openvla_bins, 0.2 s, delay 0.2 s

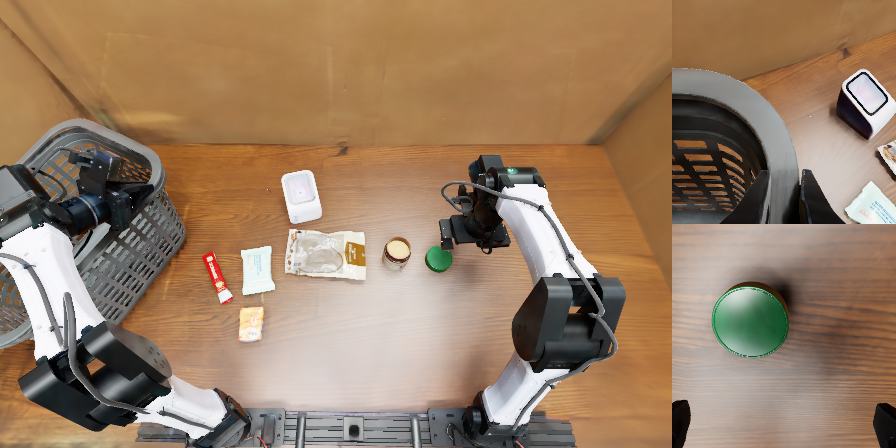R 295 48 808, 0 48 88, 100 -2 1, 92. L -373 -70 676, 43 -45 78, 88 41 -25, 14. Camera 858, -1 -47 -88

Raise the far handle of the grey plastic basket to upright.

128 128 128 128 128 128 230 126 129 120 139 133 125 26
